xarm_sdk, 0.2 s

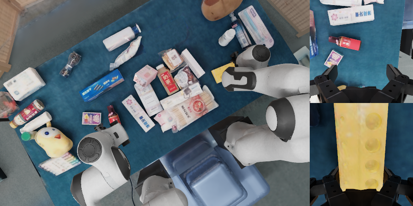R 297 -410 29, 0 0 -100, -99 17 0, 66. L 325 252 301, -2 -2 -100, -100 0 2, 85. Camera 316 59 1367, 4 -3 -100, -54 -84 0
right.set_servo_cartesian([297.0, -409.7, 29.0, 179.9, -0.2, -99.7])
right.set_gripper_position(665)
left.set_servo_cartesian([324.6, 251.8, 300.8, 179.0, -0.9, -90.1])
left.set_gripper_position(849)

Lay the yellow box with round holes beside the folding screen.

right.set_servo_cartesian([297.7, -409.5, 21.3, 180.1, -0.2, -99.7])
right.set_gripper_position(263)
